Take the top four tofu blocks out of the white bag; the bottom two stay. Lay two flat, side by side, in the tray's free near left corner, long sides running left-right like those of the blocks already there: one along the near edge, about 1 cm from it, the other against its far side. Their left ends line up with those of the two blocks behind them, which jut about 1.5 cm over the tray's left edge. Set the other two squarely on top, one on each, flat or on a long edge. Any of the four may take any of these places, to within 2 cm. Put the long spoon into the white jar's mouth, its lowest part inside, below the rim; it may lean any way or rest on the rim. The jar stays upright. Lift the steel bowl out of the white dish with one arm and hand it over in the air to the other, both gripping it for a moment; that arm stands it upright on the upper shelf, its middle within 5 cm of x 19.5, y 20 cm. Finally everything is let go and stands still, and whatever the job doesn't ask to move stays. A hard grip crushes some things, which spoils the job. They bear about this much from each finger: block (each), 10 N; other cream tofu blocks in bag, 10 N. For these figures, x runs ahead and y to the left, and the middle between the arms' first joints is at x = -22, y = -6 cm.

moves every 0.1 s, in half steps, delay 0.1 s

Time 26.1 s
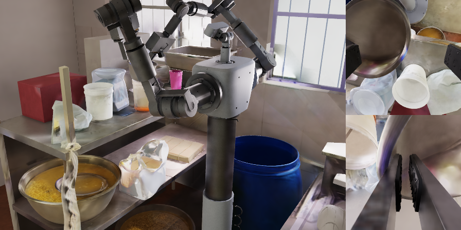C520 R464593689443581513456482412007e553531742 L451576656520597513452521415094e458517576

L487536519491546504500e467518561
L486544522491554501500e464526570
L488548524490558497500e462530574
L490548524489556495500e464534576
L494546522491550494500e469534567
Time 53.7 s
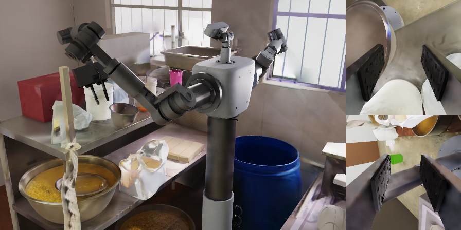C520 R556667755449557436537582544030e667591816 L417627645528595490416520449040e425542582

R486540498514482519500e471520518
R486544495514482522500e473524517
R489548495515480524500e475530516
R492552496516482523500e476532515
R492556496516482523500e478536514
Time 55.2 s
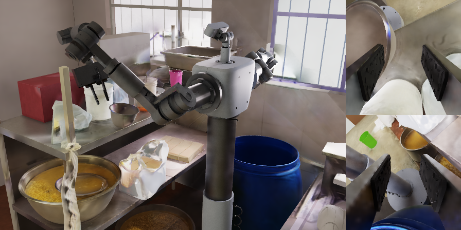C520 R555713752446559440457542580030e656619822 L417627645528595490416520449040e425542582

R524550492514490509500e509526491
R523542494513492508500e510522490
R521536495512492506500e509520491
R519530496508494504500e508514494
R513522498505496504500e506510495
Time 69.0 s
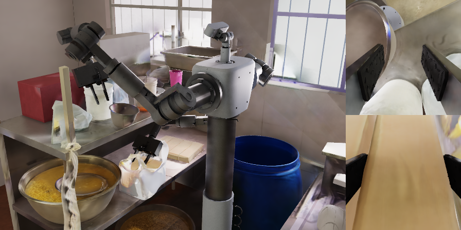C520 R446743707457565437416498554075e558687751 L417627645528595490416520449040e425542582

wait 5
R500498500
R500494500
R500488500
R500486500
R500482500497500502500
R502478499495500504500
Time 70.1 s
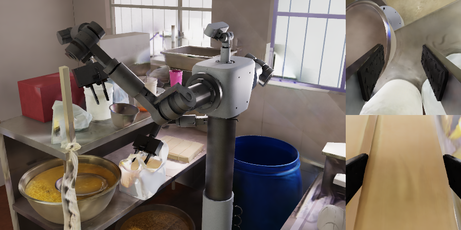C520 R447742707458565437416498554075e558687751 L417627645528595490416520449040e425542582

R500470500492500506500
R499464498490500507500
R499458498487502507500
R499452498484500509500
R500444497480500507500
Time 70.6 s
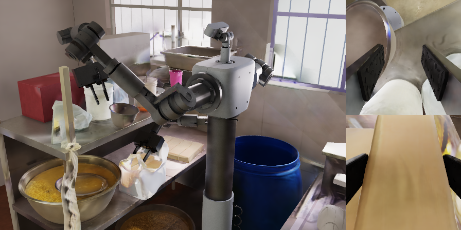C520 R447733706455557431416499554075e561689752 L417627645528595490416520449040e425542582

R503440493475502503500
R501464494486502501500
R499492498e500498510
Re500498510
hold
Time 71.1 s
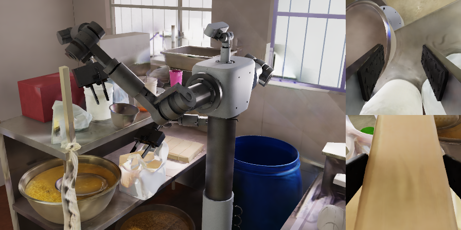C520 R447725705453547425417504555075e562690753 L417627645528595490416520449040e425542582

hold
R498496501
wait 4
R508506529e504500509
R531520604507500500500e517504534
R562532685513500498500e533506560
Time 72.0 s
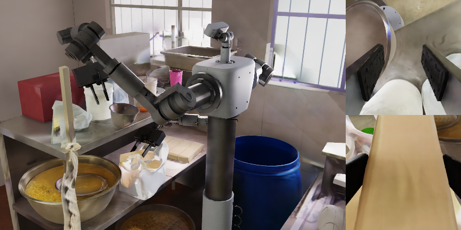C520 R450726714453548426416503555075e564690757 L417627645528595490416520449040e425542582

R595532733516502495500e545506576
R613522734518504497500e552504578
R608510696513502498500e547500568
R575504624508502497500e528496546
R531500546e513500518
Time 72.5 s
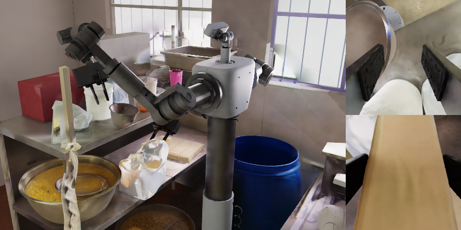C520 R475730767453558434418498557075e573690772 L417627645528595490416520449040e425542582

R505500506
hold
hold
hold
R516562478505496496500e515514484
R553674437513492491500e543538454
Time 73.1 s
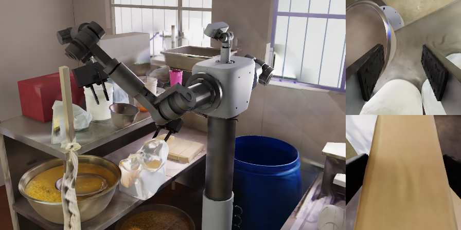C520 R476732767453559434417497556075e575691773 L417627645528595490416520449040e425542582

R568690423513490488500e549542445
R543594457506494491500e524520472
R507514493
hold
hold
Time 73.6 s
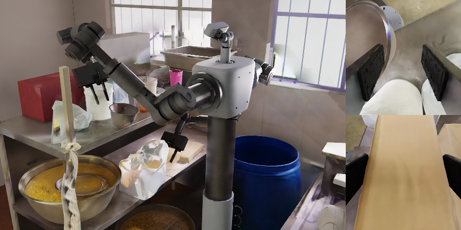C520 R486759756461566436414499551075e582696766 L417627645528595490416520449040e425542582

hold
R493512507e489494505
R485532521e471482518
R486532522e470480520
R493514510e483488510
hold
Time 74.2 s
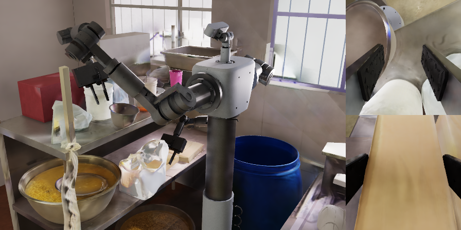C520 R484764759461566436414500551075e578694768 L417627645528595490416520449040e425542582

hold
hold
hold
R500500500500498500509
R500500500500498500509
hold
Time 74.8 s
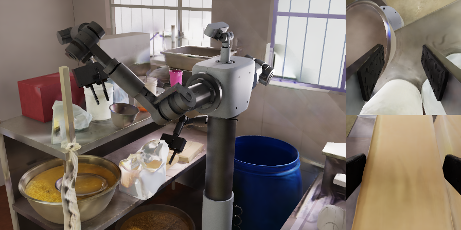C520 R483764760461566436414499551082e577694769 L417627645528595490416520449040e425542582

hold
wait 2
R500470500
R498440501
R501428494498500504500
R500424490497500507500
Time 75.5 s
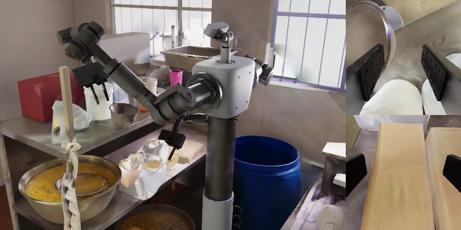C520 R482754760460566436414498551084e578694769 L417627645528595490416520449040e425542582

R499426486496498508500
R499426486496498508500
R501424487496500508500
R501422487496500508500
R500458493
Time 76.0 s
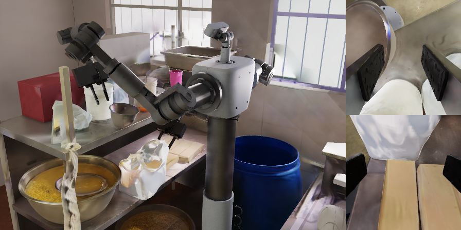C520 R482731756456559433414493551084e581696767 L417627645528595490416520449040e425542582

R499492498
hold
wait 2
R490512465500500497500e497506482
R462534377497502492500e491516437
R437538281494504492500e485522390
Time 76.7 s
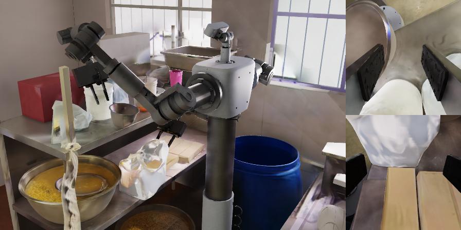C520 R479732749456560433414494551084e581696763 L417627645528595490416520449040e425542582

R431516231494504495500e485518367
R443486247492504499500e486508379
R464472331492502503500e493502419
R486486433e498500467
R497498490
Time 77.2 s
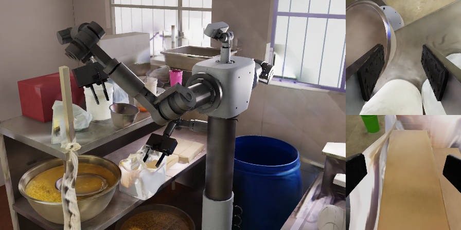C520 R466734694456557431416500554084e578700738 L417627645528595490416520449040e425542582

hold
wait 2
R496510501507502500500
R491522501512502499500
R490524500512500499500
R493514500507500500500
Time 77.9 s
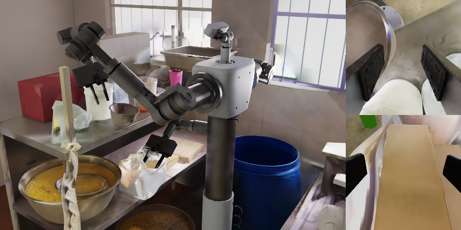C520 R465737694455561435416498555084e577700737 L417627645528595490416520449040e425542582

R496510501504500499500
R496514501505500496500e495496516
R492508503e490494520
R489500508
R489500508
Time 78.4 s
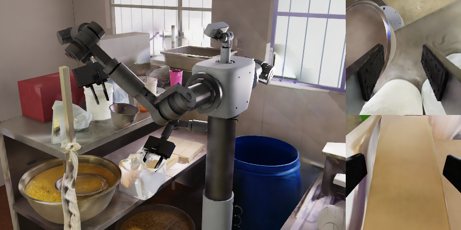C520 R463740694456564437416497555084e575699739 L417627645528595490416520449040e425542582

R489500508
R489500508
R490500507
R492498506
R498502501e501498514
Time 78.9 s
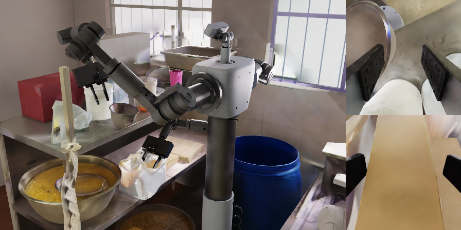C520 R461740696457564437416498555084e573698740 L417627645528595490416520449040e425542582

R503504498e505502514
hold
R502504499
R500506500
R500506500
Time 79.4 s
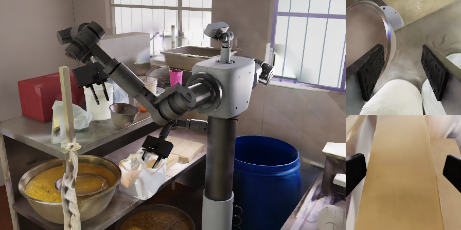C520 R461740696456564437416497555084e573697742 L417627645528595490416520449040e425542582

R500506500
R502506499
R502504499
R500504500e501498512
R500504500e499498513
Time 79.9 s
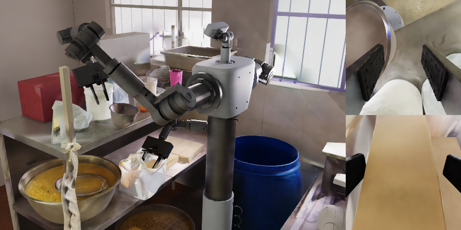C520 R461741696456564437416497555084e573698742 L417627645528595490416520449040e425542582

R502508499
R500504500
R502504499
R500504500
R500504500
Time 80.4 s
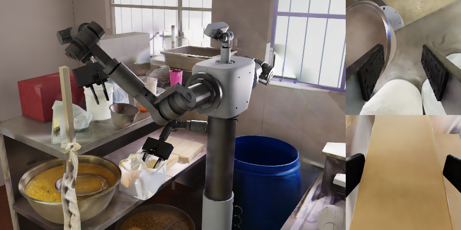C520 R461743696456564437417497555084e574698743 L417627645528595490416520449040e425542582

R500504500
R502504499502500499500
hold
hold
hold
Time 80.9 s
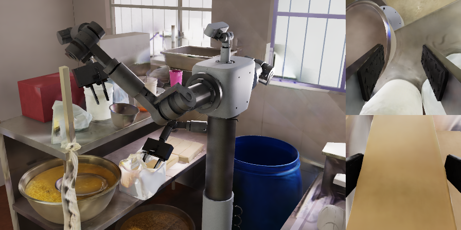C520 R461744697456565438417497555084e574698743 L417627645528595490416520449040e425542582

hold
R502500499500500500489
R503500498500500500489
R503500498
R502500499
hold
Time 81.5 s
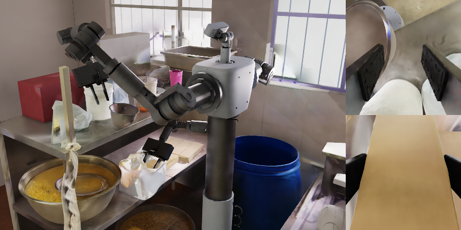C520 R461744696457565438416497555076e574698743 L417627645528595490416520449040e425542582

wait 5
R500496500
R500492500
R500490500
R502488499
R499482498498500501500
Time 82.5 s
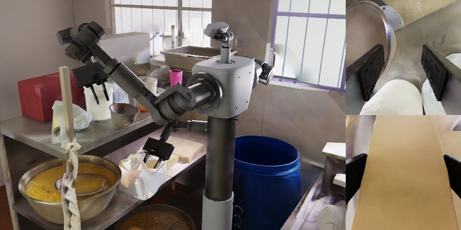C520 R462743696457565438417497555075e575698743 L417627645528595490416520449040e425542582

R499478498495500504500
R500472500492500506500
R500466500490500507500
R504460499487500507500
R507454500484500509500
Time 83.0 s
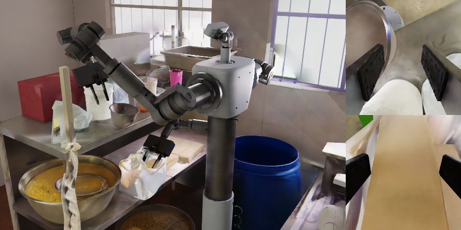C520 R463735696454558433417498555075e577699743 L417627645528595490416520449040e425542582

R521448502484500512500
R535444504484500512500
R521470502490500507500
R506496501
hold
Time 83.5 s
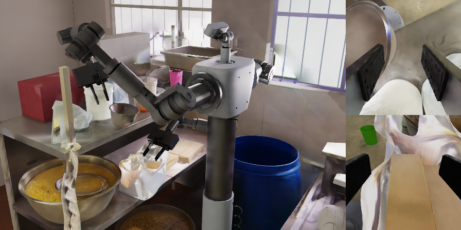C520 R466723696449546427417496555074e582701744 L417627645528595490416520449040e425542582

hold
R498512497502500496510
R494522495505500494510
R495522496506498495500
R495518496506498495500
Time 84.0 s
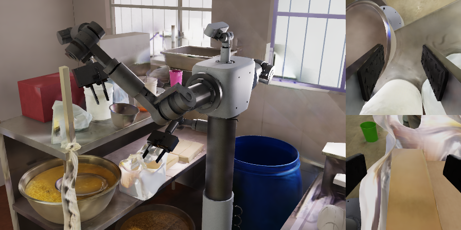C520 R466727696451550428417497555084e582701744 L417627645528595490416520449040e425542582

R495516496506500495500
R495514496
R495514496503500498500
R498508497
R497506500503500498500
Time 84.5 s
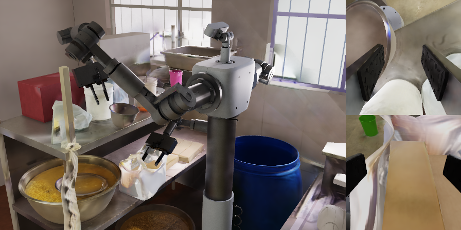C520 R465731695453554430416497555084e579700743 L417627645528595490416520449040e425542582

R498510501
R498510501503500498500
R500510500
R499510498502500499500
R497510500503500498500
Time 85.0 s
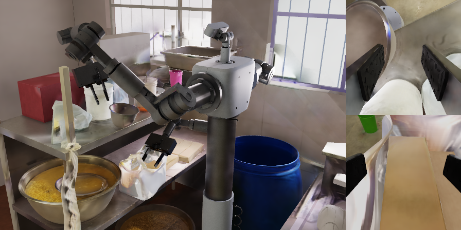C520 R464733695454557432416498555084e578700743 L417627645528595490416520449040e425542582

R498506501
R500506500
R500506500502500499500
R500506500
R497504500
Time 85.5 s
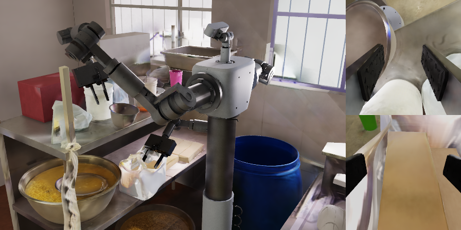C520 R464735695455558433416498555084e578699743 L417627645528595490416520449040e425542582

R497504500502500499500
R500506500
R500506500502500499500
R500504500
R500504500502500499500
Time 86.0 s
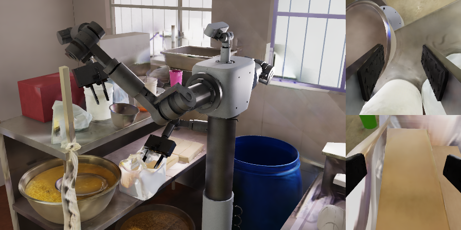C520 R464736695455560433416498555084e577699743 L417627645528595490416520449040e425542582

R498506501
R498506501
R500504500502500499500
hold
hold
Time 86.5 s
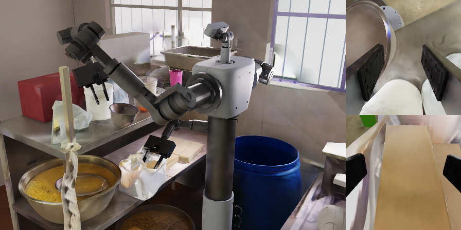C520 R464738695456561434416498555084e576699743 L417627645528595490416520449040e425542582

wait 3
R494510502503498498500
R491516504506498498500
R492508503
R497510500502500499500
R497514500502500496500
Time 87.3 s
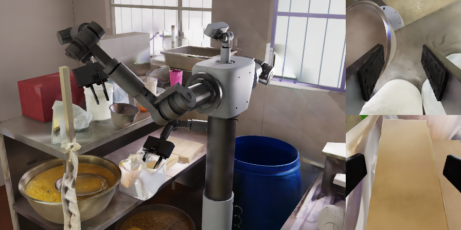C520 R462740695457563435416498554084e574698743 L417627645528595490416520449040e425542582

R497508502
R495500504
R492500506
R489500505
R492500506
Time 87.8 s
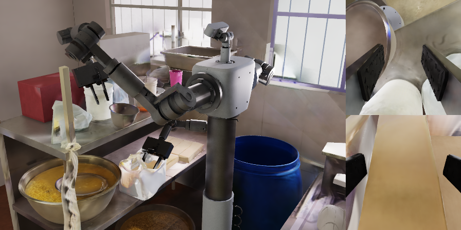C520 R461741696458564436416499554084e573697744 L417627645528595490416520449040e425542582

R498502501
R502506499
R502508499e501498512
R500508500500500497500e498498514
R501508502
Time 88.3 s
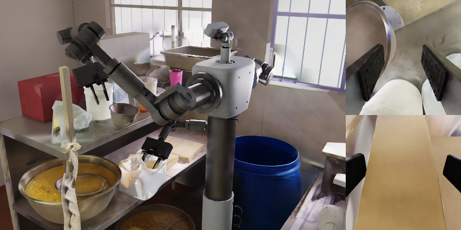C520 R460742696458564436416499554084e572697744 L417627645528595490416520449040e425542582

R500506500
R500506500
R500506500
R500506500
R500506500
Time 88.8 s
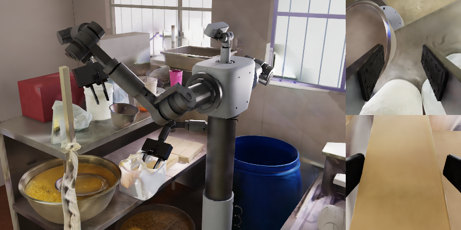C520 R461744696459565436416500554084e572696745 L417627645528595490416520449040e425542582

R500504500
R502504499
R500504500
R500504500
R500506500
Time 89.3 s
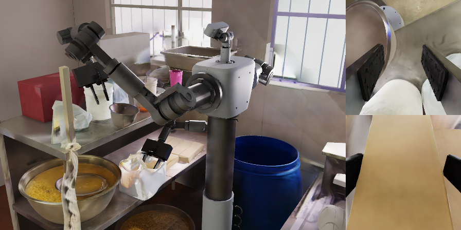C520 R460745696459565436416500554084e571696745 L417627645528595490416520449040e425542582

R500506500
R500504500
R500504500e497496510
Re495496511
hold
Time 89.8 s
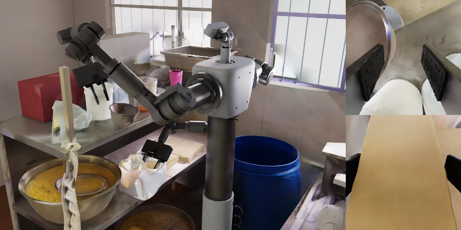C520 R460746696458565436416499554084e572696745 L417627645528595490416520449040e425542582

hold
hold
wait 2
R502500499500500497489
R504502499500500497489
R504502499
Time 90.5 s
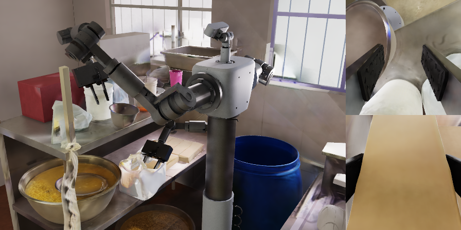C520 R461746695459565436416501554076e572696746 L417627645528595490416520449040e425542582

R503502498
R503502498
R503500498
hold
hold
